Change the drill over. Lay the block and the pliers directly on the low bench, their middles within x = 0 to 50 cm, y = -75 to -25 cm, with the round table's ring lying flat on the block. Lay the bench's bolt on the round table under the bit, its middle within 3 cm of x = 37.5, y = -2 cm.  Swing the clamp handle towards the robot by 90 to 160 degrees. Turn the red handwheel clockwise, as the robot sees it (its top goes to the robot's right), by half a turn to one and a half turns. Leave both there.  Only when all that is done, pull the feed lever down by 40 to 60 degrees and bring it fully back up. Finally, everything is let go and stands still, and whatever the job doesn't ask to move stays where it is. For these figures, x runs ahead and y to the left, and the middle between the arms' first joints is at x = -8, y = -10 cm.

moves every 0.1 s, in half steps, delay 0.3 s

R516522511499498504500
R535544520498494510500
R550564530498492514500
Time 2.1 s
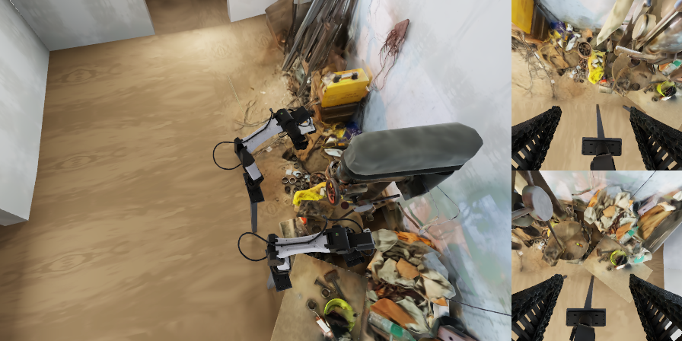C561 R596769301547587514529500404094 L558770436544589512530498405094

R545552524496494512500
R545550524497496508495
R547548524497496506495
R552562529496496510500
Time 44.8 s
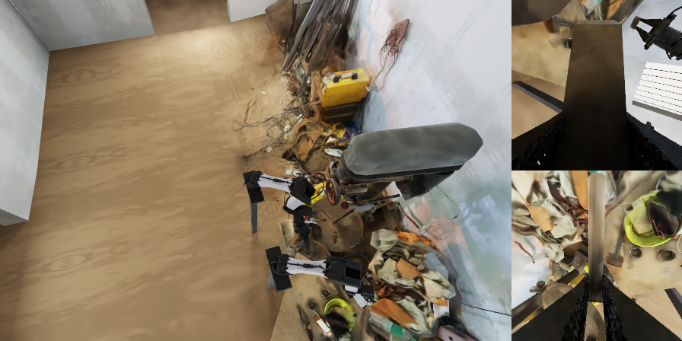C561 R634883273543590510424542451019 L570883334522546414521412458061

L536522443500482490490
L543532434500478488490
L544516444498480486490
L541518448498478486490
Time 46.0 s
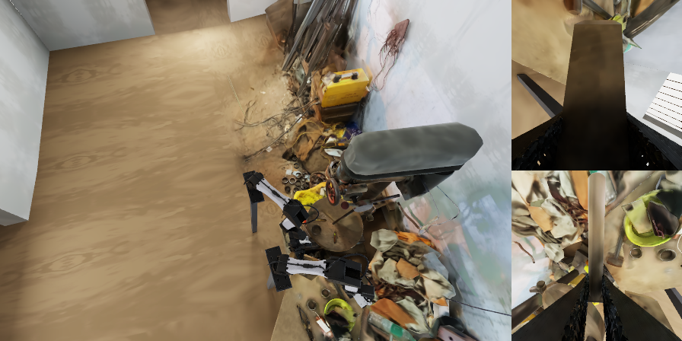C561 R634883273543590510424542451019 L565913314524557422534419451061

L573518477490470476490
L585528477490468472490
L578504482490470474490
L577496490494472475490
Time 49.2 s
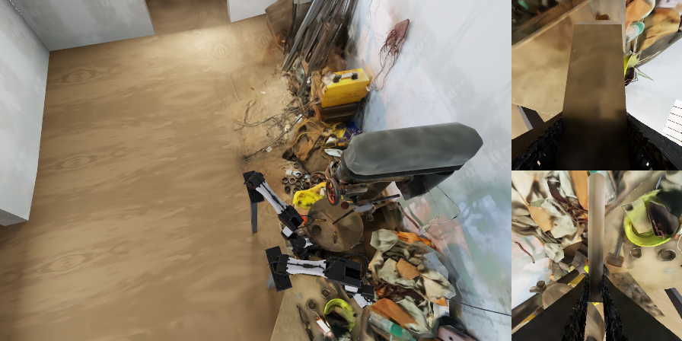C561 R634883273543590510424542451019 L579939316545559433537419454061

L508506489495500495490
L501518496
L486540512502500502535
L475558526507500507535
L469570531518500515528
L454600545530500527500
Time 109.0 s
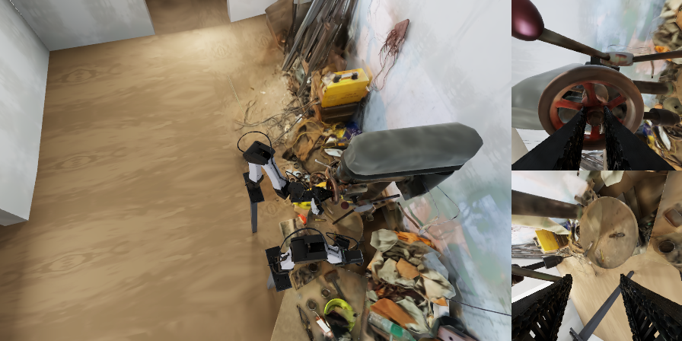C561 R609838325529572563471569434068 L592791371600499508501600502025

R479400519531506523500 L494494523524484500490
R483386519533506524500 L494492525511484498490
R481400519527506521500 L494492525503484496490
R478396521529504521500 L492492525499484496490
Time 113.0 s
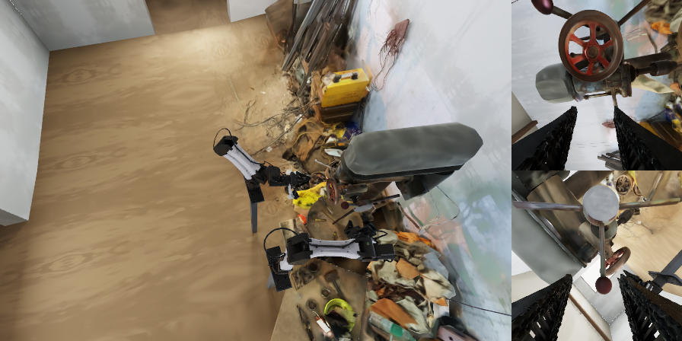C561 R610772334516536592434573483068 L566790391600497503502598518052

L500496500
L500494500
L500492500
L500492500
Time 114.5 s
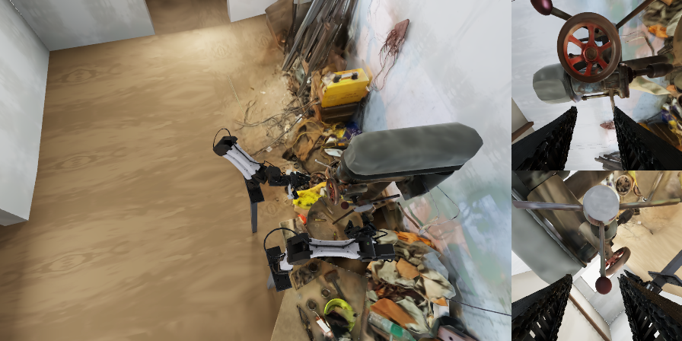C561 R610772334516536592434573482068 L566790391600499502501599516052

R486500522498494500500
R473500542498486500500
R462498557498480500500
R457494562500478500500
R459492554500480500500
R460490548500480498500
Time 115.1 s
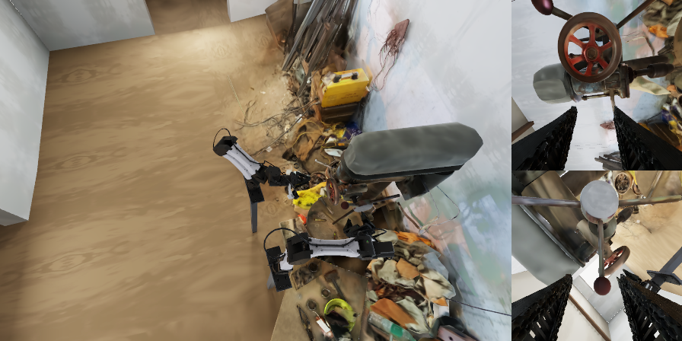C561 R608772339511537592435573479068 L566790391600499502501599516052

R458490544500482498500
R459488542500482498500
R469488529500488498495
R481488515500492498495
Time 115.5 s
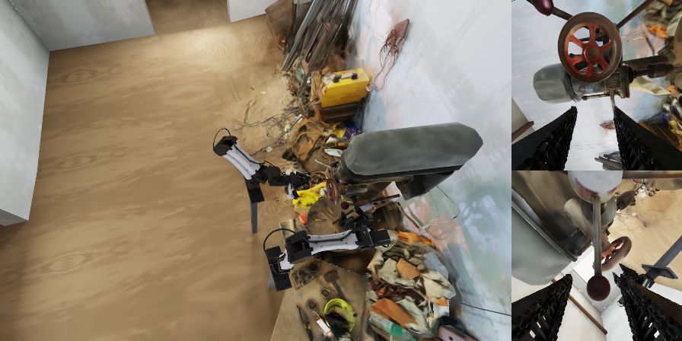C561 R602773347500537593438573472068 L566790391600499502501599516052

R489488504500498498490
R491488503500498498490
R493488503501498496490
R493488503501498496490
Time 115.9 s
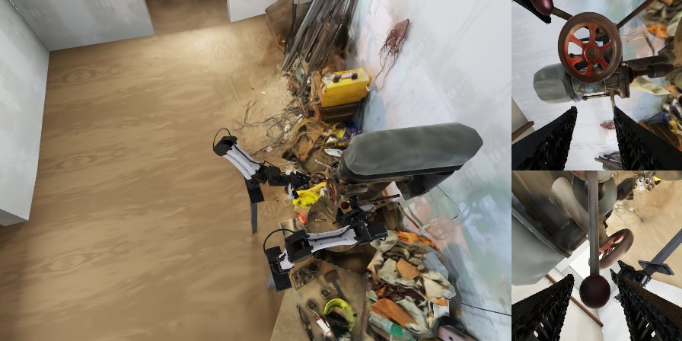C561 R599773350496537593439573468061 L566790391600499502501599516052

R493488503501498496490
R493488503501498496490
R496488501501500496490
R496488499501500496490
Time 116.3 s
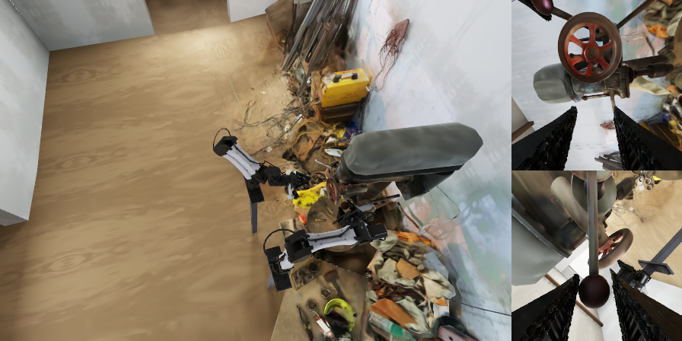C561 R599773351495537593439573468045 L566790391600499502501599516052

R496492499500500500490
R496492499500500500495
R496492499500500500495
R480512497503500484495
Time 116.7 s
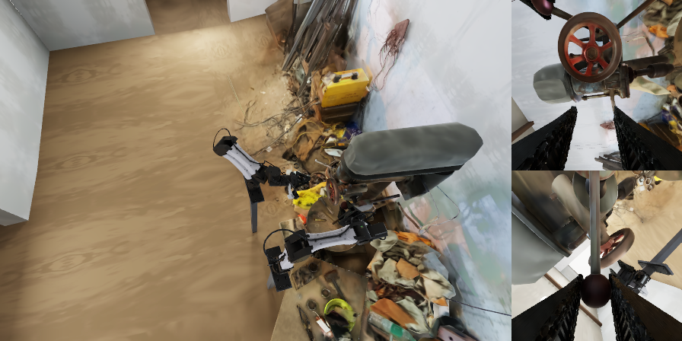C561 R599772351496537593440573468038 L566790391600499502501599516052

R464532494505500470505
R455552493507500457500
R455560493508500453500
R459562493508500453500
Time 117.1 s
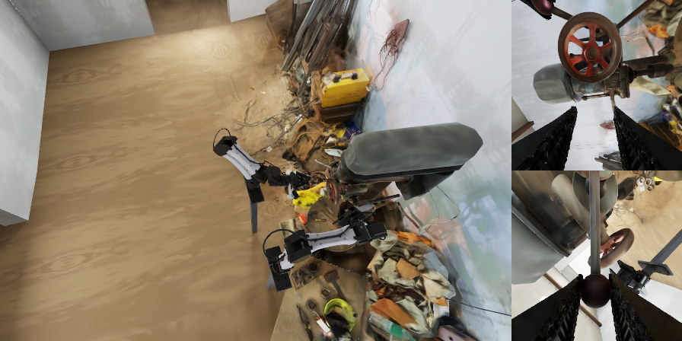C561 R597774351498536593444577469038 L566790391600499502501599516052

R461564494508500453500
R466566495510500453500
R468570495510500453500
R474572496510498451500
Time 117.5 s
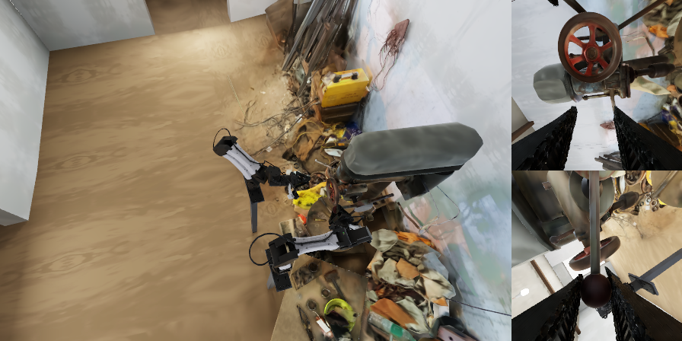C561 R591784350507533594465589471038 L566790391600499502501599516052

R478574496510498451500
R482552497508496465500
R486550498507496467500
R488550498507496469500
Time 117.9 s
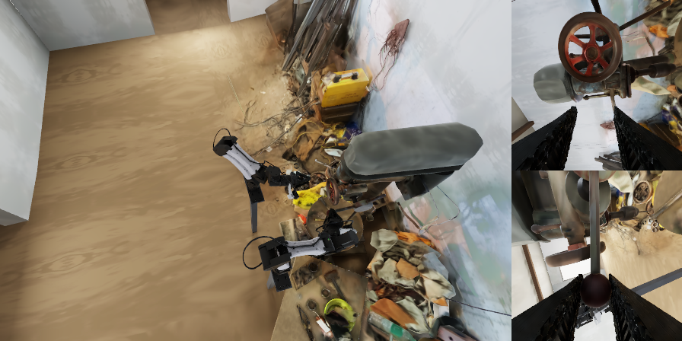C561 R588795349515527595488596474038 L566790391600498502501599516052

R488556498507496467500
R488542498506494475500
R490540498506494477500
R490538498506494479500
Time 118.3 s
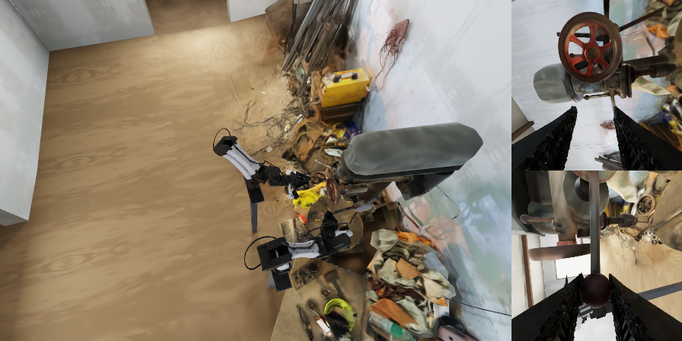C561 R587801349519523595501597476038 L566790391600498502501599516052

R490538498506494479500
R492534499505494481500
R492532499505494481500
R492532499503494482500
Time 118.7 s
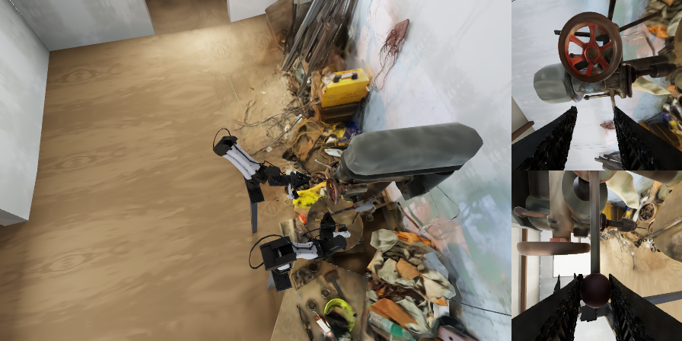C561 R587805349521520596509597478038 L566790391600498502501599516052

R492530499503496482500
R492526499503496484500
R490522498502496486500
R490518498502498490500
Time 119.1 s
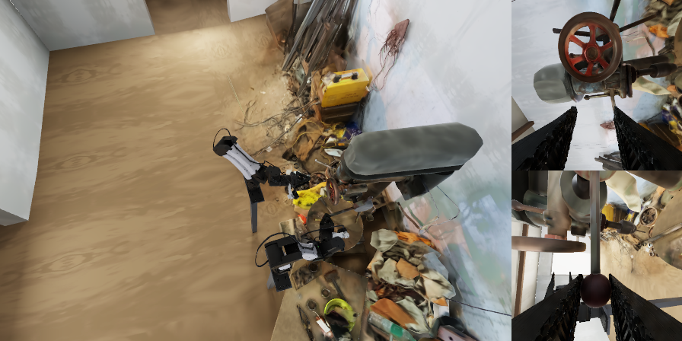C561 R588808349521517596515597479038 L566790391600498502501599516052

R490514498501498492500
R490514498501498492500
R490514498501498492500
R490514498501498492500
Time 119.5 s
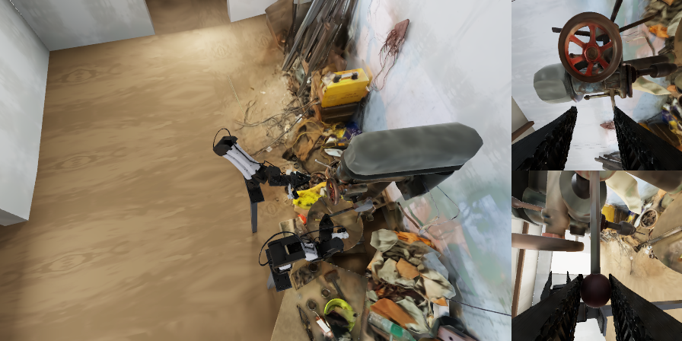C561 R588809349521516596518596480038 L566790391600498502501599516052

R490512498501498494500
R490508498
R490508498
R488508498
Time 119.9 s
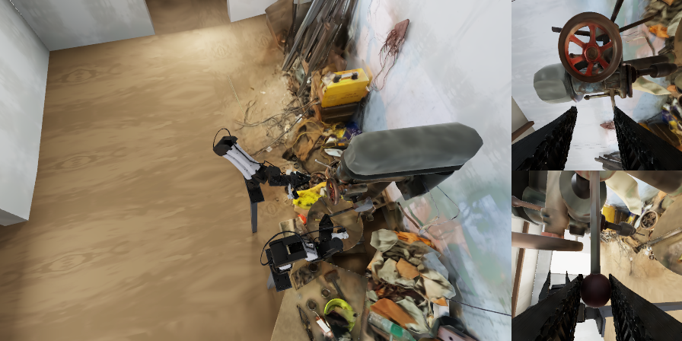C561 R588810349521516596519596480038 L566790391600498502501599516052

R486482498498496512500
R482458497496496526500
R484434497496496538500
R486426498495496546500
R492422499494496548500
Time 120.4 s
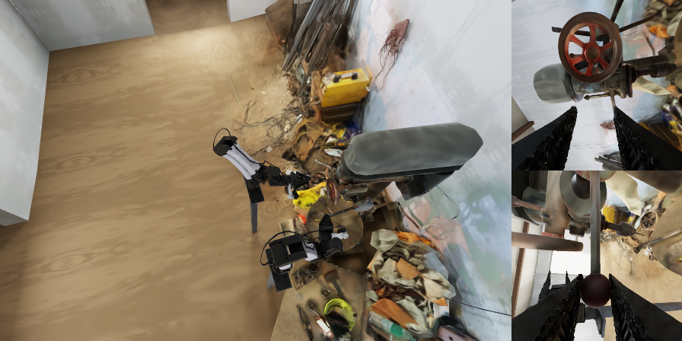C561 R588808349521517596515597479038 L566790391600498502501599516052

R496420499494496550500
R502418500494496552500
R506420501494498552500
R512422502494498550500
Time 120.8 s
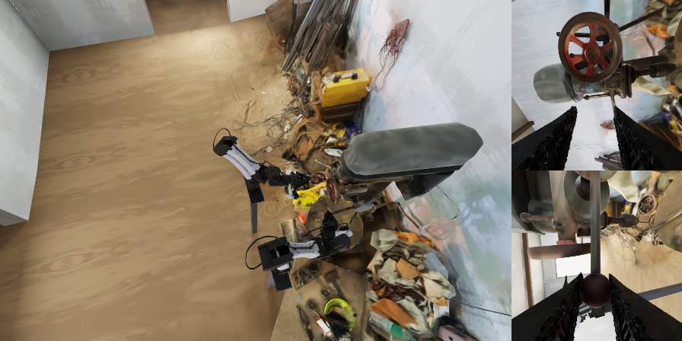C561 R588797349516525596493597476038 L566790391600498502501599516052

R516426503494498548500
R522426504494498550500
R526428504494498548500
R526436504497498544500
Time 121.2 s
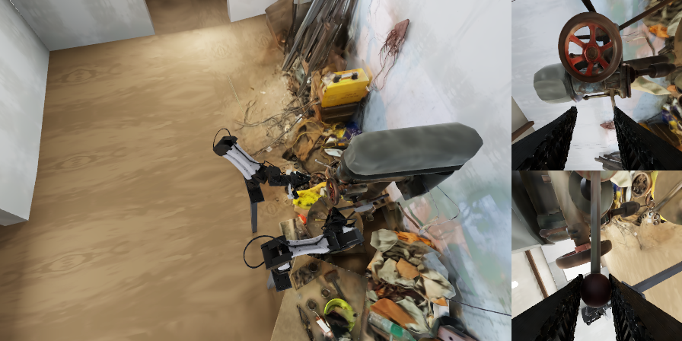C561 R591785349509532594468591472038 L566790391600498502501599516052

R526444504498498540500
R526450504498498538500
R528452505498498538500
R516468503500498526500
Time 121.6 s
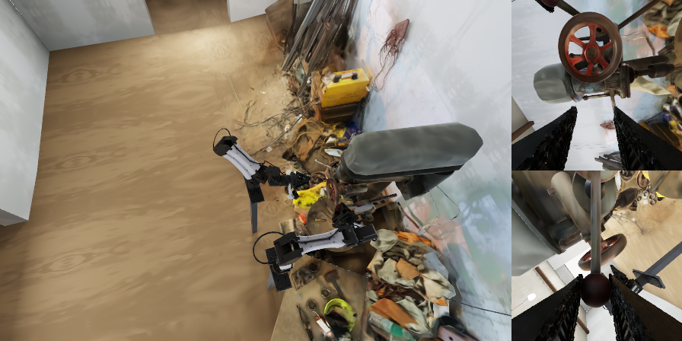C561 R596775350501537593448580469038 L566790391600498502501599516052

R506478501502498514500
R506476501505500505500
R506476501506502503500
R508476501506502503534
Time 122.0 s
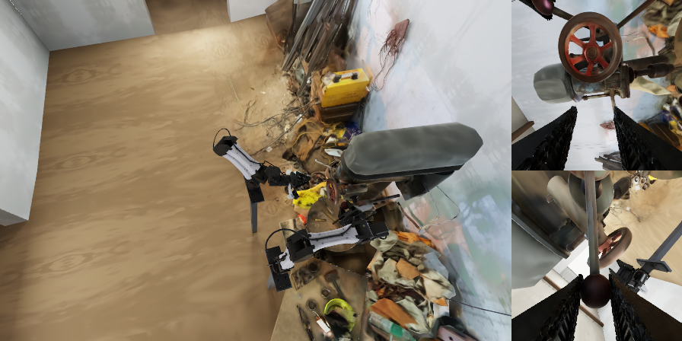C561 R599772351493540592438570465038 L566790391600498502501599516052

R508476501506502503534
R506482501506502503520
R502498498503502507500
R500506498501502508500
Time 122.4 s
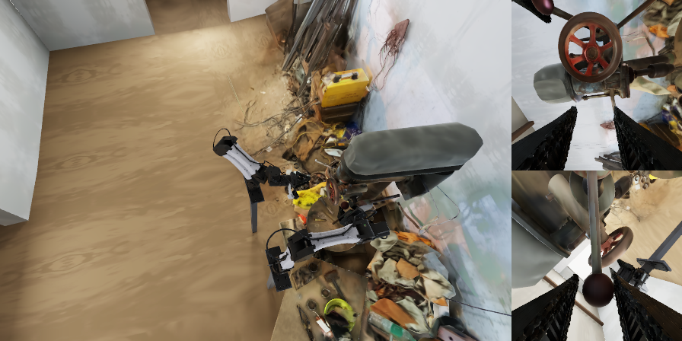C561 R600769351494538592439572466070 L566790391600498502501599516052

R500508500
R509504479500508500500
R521502461499516496500
R530498440499522492500
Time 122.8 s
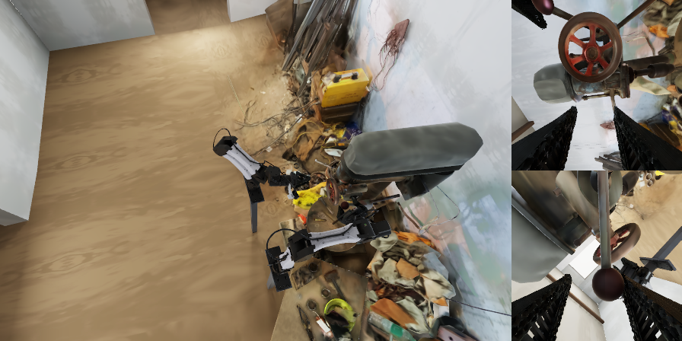C561 R600768352493536593438571468071 L566790391600498502501599516052

R530494430500524490500
R526486427499526484500
R517482432499524482500
R509478445499520480500
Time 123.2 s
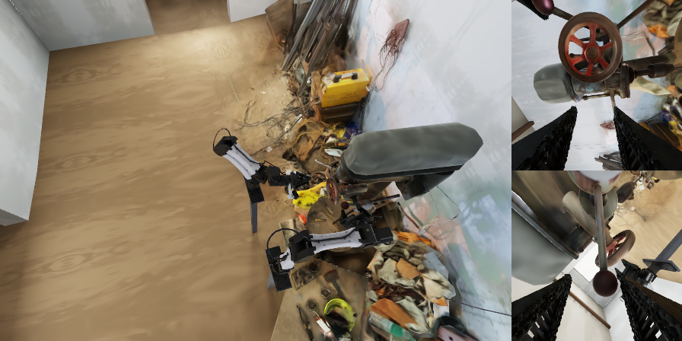C561 R605770344502537593433569474071 L566790391600498502501599516052

R505478454497516479500
R502482462497512481500
R502484466497512483500
R499486471496510485500
